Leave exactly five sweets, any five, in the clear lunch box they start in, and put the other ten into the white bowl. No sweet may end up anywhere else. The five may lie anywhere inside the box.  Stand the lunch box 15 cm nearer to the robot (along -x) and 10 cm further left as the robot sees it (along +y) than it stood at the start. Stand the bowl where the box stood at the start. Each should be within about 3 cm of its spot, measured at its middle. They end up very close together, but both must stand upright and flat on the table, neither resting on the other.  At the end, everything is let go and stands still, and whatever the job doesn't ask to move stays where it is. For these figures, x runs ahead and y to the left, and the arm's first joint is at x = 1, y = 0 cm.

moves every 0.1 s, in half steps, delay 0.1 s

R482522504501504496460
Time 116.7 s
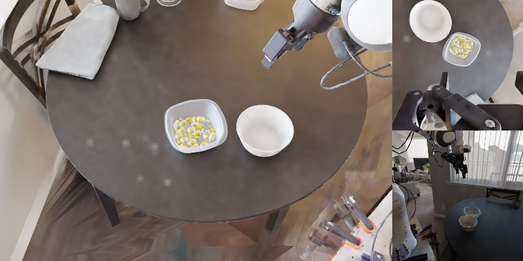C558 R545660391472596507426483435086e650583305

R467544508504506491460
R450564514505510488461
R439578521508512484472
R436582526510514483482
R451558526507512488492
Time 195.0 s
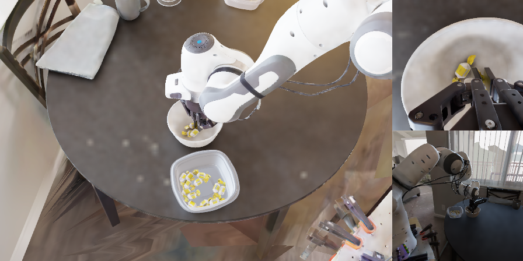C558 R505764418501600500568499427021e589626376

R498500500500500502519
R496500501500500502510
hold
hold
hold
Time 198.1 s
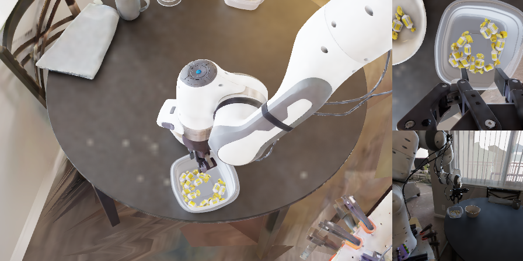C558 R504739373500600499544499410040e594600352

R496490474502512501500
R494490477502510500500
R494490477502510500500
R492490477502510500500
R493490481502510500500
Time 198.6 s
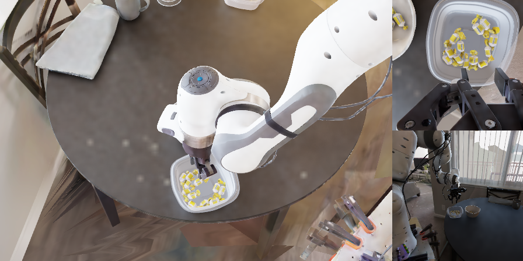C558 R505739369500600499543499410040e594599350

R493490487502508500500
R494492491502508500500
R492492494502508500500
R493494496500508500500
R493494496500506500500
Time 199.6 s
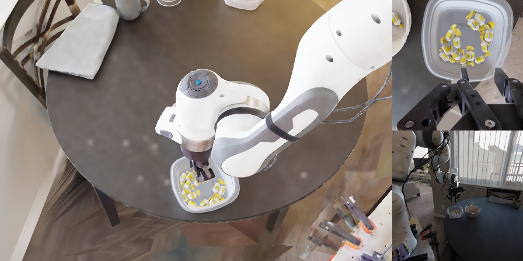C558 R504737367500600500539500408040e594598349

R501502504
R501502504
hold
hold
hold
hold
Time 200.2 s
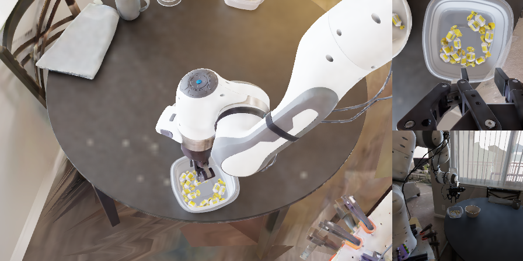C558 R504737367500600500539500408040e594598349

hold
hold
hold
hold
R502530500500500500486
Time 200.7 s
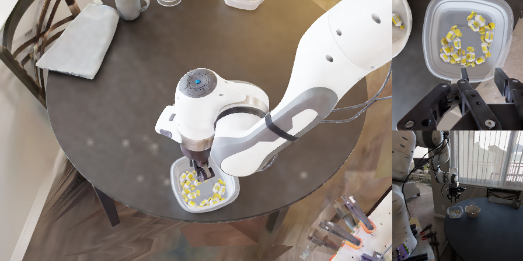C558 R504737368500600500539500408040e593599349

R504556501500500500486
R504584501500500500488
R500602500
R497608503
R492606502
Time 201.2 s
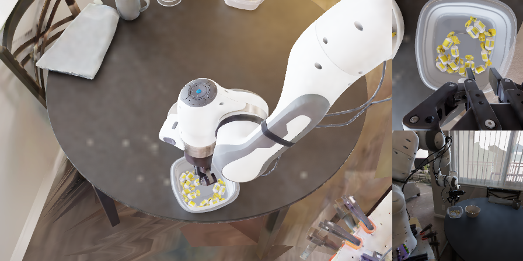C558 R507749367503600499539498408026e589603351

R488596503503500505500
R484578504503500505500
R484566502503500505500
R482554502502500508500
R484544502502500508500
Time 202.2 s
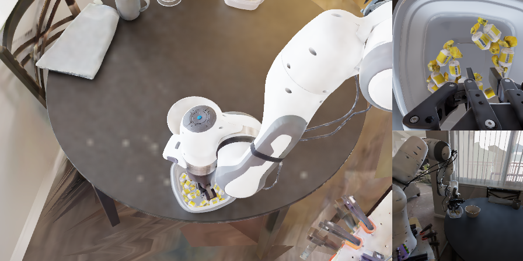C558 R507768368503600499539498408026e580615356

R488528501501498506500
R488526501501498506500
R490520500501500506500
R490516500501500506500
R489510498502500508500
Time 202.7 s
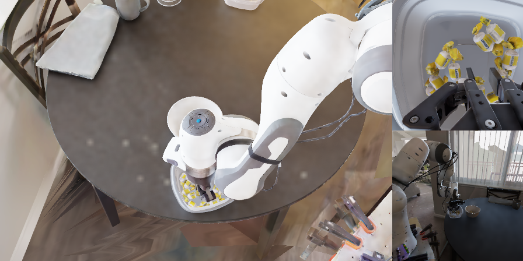C558 R507771368503600499539498408026e578617356

R489508498502498508500
R489508498503498505500
R491508498
R495508497
R496506499
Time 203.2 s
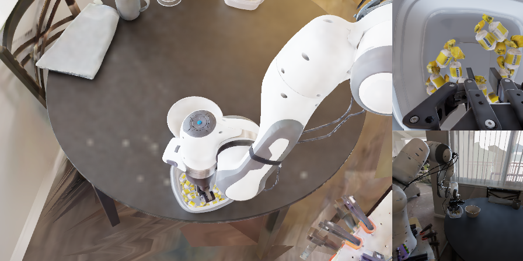C558 R505771368501600500540500408026e578617356

hold
hold
hold
hold
hold
R502502500498500500474
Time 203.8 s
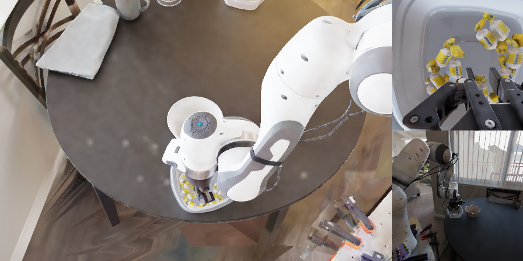C558 R505771368500600501540500408024e578618356

R502502500498500500474
R502502500498500500477
R505502495498500499487
R505502495498500499487
R505502495498500499487
R505502495
R505502495
R505502495
R505502495
R505502495
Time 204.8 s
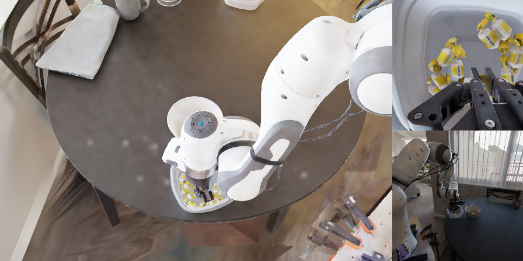C558 R505771368500600500539501408013e578618357

R505502495
R505502495
R505502495
R505502495
R505502495
R505502495
R505502495
R505474497
R506446499
R506402501
R508358508
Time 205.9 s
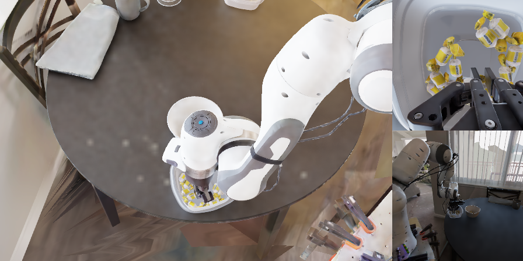C558 R504768367500600499538499408013e581614356

R512328526
R518358524
R524360533
R524398550
R521422569
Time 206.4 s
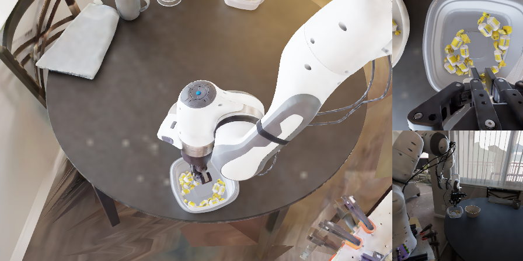C558 R504747373500600500538500408013e589605355

R516442585
R509458564
R501468566
R494474569
R489478583
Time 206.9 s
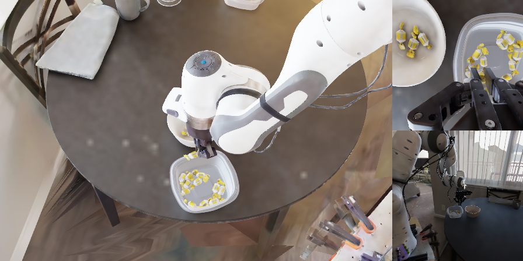C558 R507742387500600501538500408013e593603357

R490482568
R489486575
R489488581
R487486592
R487486573
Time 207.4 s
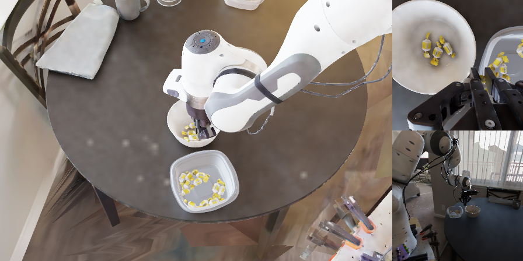C558 R506742401500600501538500408013e594607362

R485494576
R484502578
R484506588
R485502567
R485526547
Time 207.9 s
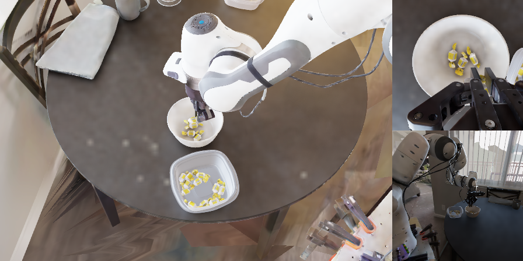C558 R506744416501600500538500407013e592612368

R484546528
R484558518
R484550518
R480542519505496503490
R479530517507496502490
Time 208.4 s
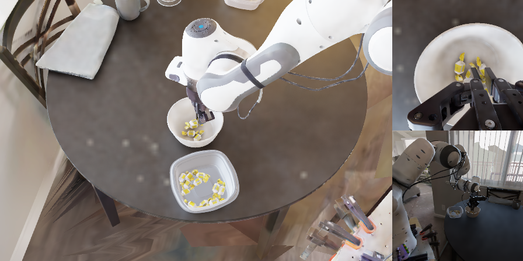C558 R507757417501600497537497407013e590620373

R479522517507494502490
R481514517507494502490
R482508519507494502490
R484504520508494500490
R484504520508494500490
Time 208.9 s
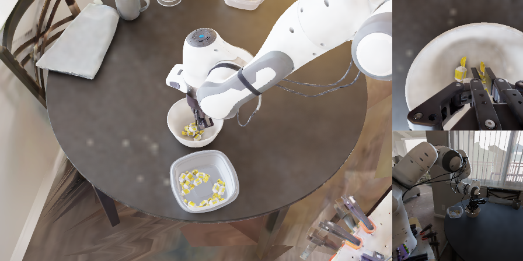C558 R506762417501600496537496407013e588624374

R484502518508494500490
R484504518509494502490
R484498518509494502490
R484492518509494502490
R484488518508494500490
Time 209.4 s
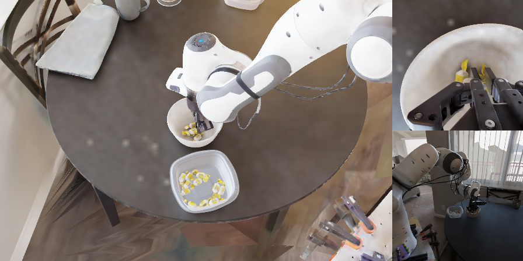C558 R506766417500600497537497407013e587626375

R484484518508494500490
R486484518508494500490
R488484517508494500490
R489486515506496501490
R494488510
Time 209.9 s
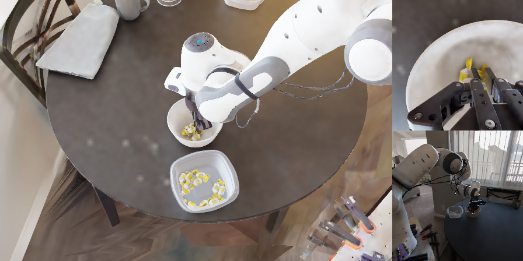C558 R504765419500600499539499408013e586627374

R499492504
R502494501
R504494499
R504494499
R503494497
R503496497
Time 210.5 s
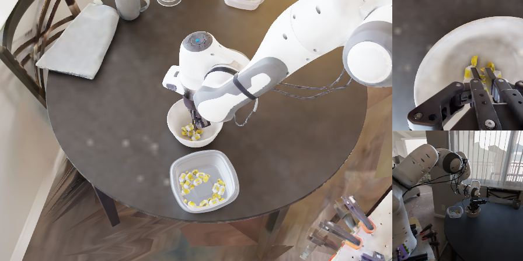C558 R504764420500600501539500408013e585627374

R505498495
R505500495
R505500495
R503500497
R503498497
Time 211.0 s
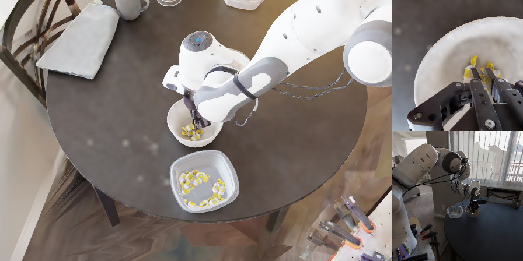C558 R504764420500600500539500408013e586626373

hold
hold
R500500500500500500527
R500500500498500500527
R500502500498500500527
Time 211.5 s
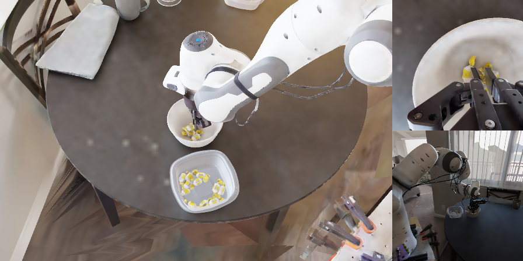C558 R504764419500600500540500408023e586626373

R500502500498500500517
R500502500498500500508
hold
hold
hold
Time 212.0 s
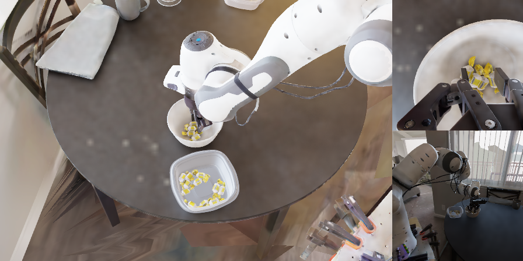C558 R505764420500600500540500408040e586626373

R497502497
R497502497
R497502497
R497502497
R497472497
R498442499500502500500
R500402484500508500500
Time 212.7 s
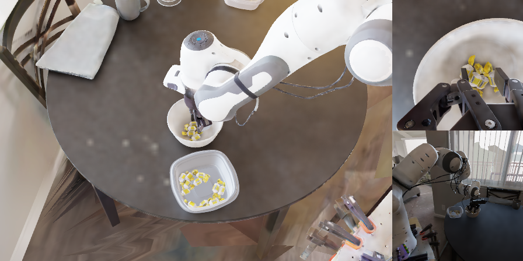C558 R504762420499600500539500408040e587624372

R505368468500510498500
R510384438501512496500
R515412416501512496500
R517446401503514495500
R518472420503512495500
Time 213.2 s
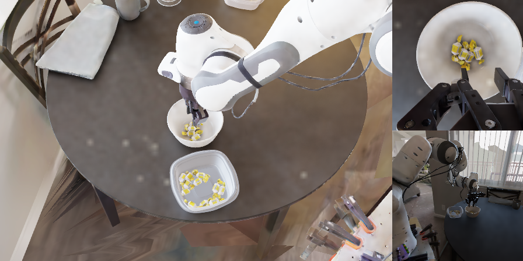C558 R502745410499600499536499407040e590613367

R514482421503512497500
R509482420504514499500
R506480412504514501500
R504480429504512501500
R503476427504512501500
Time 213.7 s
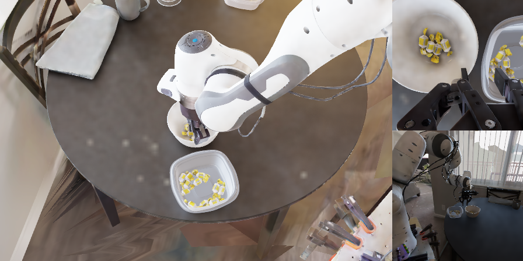C558 R503743394501600498533498406040e591607360

R502474423504514501500
R501474418504516501500
R500478430505514503500
R502478438505512503500
R502480448505512503500
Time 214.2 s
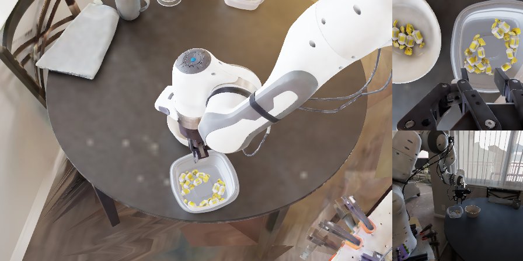C558 R503741380501600498529498404040e591603354

R501482454505512503500
R501484461505512503500
R498484467505510503500
R497486472505510503500
R499486478505508503500
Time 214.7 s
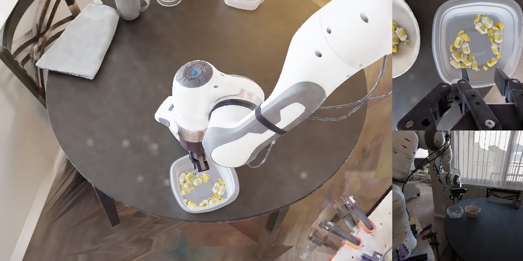C558 R503739373501600498527498404040e592600350

R497486478505508503500
R497488480503508503500
R497488480503510503500
R496488484503510503500
R496488491505508503500
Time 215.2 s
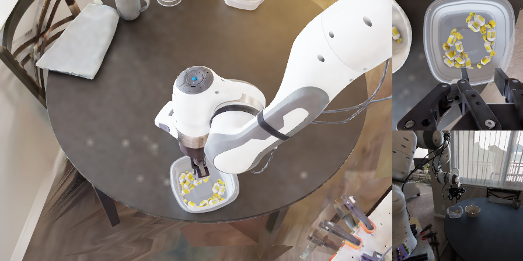C558 R503739369501600498526498403040e592599349

R495488495505508503500
R495490497505506503500
R496490499505506503500
R498492499504506501500
R498492500504506501500
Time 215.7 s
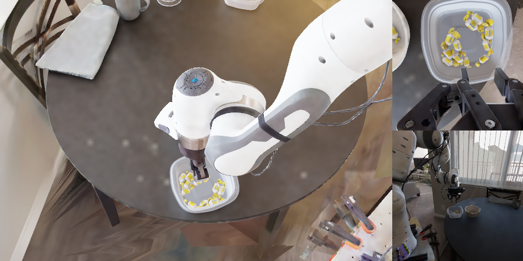C558 R503738368501600499524499403040e592599348

R500494502
R501498506
R501500506
R501502506
R501502504
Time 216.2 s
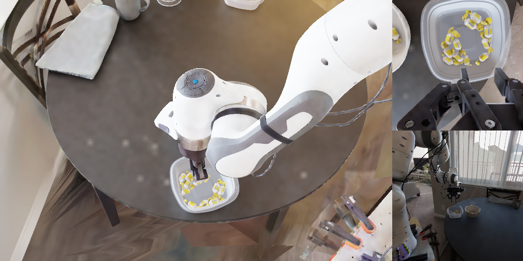C558 R503737368500600500522500402040e592598347

hold
hold
hold
hold
R502526493489496496483
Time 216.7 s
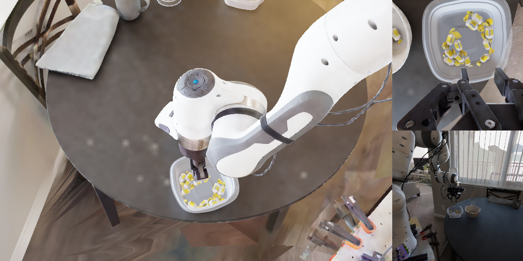C558 R503737368500600501523500403040e592599348

R509552487476492495483
R514578480465488492485
R515598476456486490500
R507590476459488491500
R495590472461490493500
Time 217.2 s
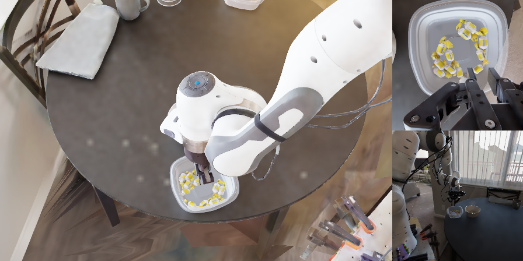C558 R508749366506599488527487404023e589604353

R491584469466492496500
R487566470472492496500
R485558473479494499500
R484548475484496500500
R484542477486496501500
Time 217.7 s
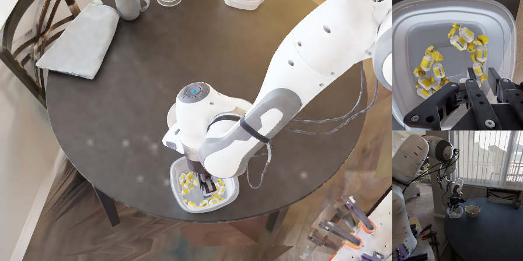C558 R510762363510597478528477407023e584613361

R483532481488496503500
R482530484491498504500
R480528486491498504500
R482526486491498504500
R483526488493496504500
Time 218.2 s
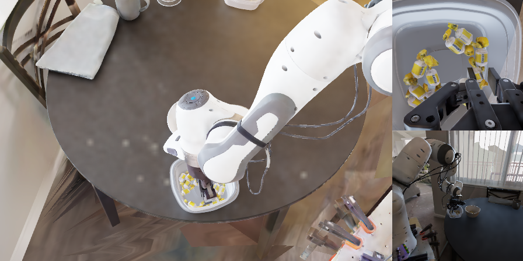C558 R510766361510597477528475407023e583617362

R483526490493496504500
R483528490493496504500
R484526492495496503500
R485522495495496503500
R485516497495496503500
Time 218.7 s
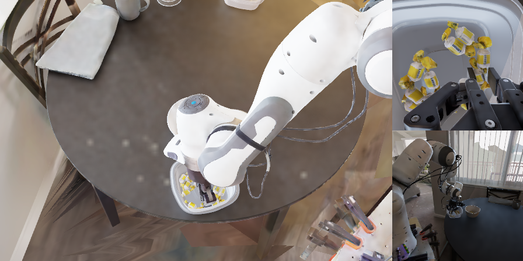C558 R510769360509597476528474408023e582619363

R485512499495496503500
R485510499495496503500
R485510499495496503500
R487510499
R491508498
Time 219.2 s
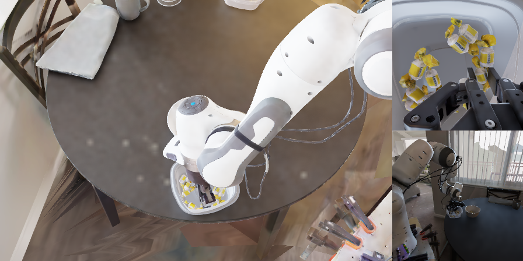C558 R509770360509597475530474408023e581619363

R495504497
R497504497
R499504496
R501504496
R501504496
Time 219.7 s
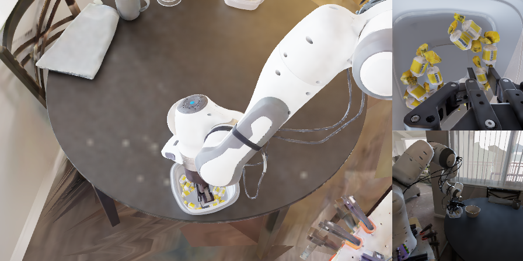C558 R508770360508596475531473409023e581620363

R501504496498502499477
R501504496498502499477
R501504496498502499480
R503506497500502498483
R503504497500502498483
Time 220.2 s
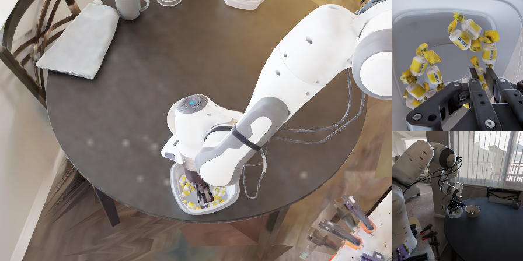C558 R508770360508596475530473409016e581620363

R503504497500502498483
R503504497
R503504497
R503504497
R503504497
R503504497
R503504497
R503504497
R503504497
R503504497
R503504497
R503504497
R503504497
R501476504
R497448513
R496404526504500499490
R498364533508500500485
R502350561513500501485
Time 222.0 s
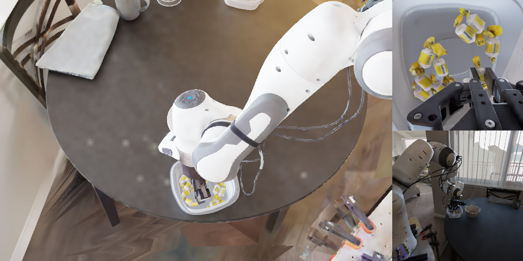C558 R504764363507597476530475408015e583617362

R510352584515500503485
R519394596515500501490
R525434597512500499490
R527468594510500498490
R523486571507500496490
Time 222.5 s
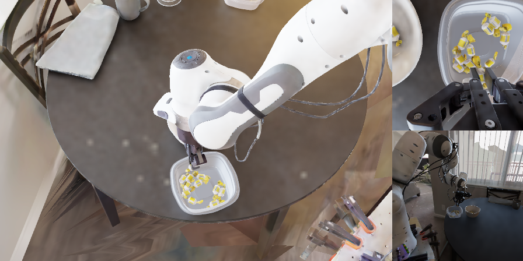C558 R502746381502599485531485406015e589608360

R519492571507498496490
R512494577509498496490
R509494590510498498490
R510496576509498496490
R511496580507498496490
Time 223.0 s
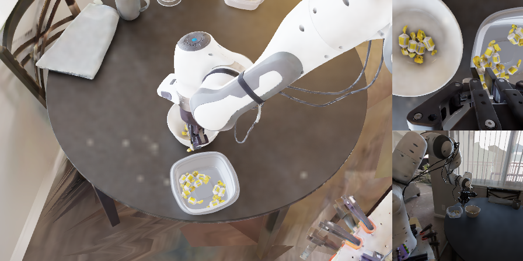C558 R503745395501599489530490405014e590610362

R508498584509498496490
R506498595510498498490
R508498576508498498490
R507524564510498498490
R509544553512498497490
